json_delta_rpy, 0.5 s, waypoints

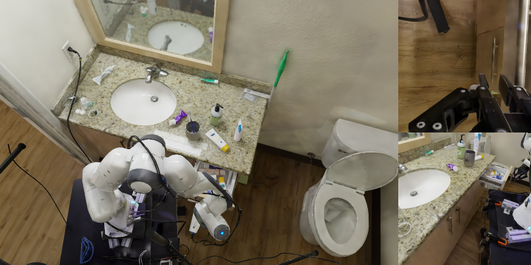R 457 -40 -98, -13 40 -91, 31 88 35, 22. Camera 406 -275 1332, 2 45 -89, 100 -4 0

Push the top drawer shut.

{"arm": {"position": {"x": 48.5, "y": 119.1, "z": -12.5}, "rotation": {"roll": 19.1, "pitch": -5.9, "yaw": -0.9}, "grip": 0.25}}
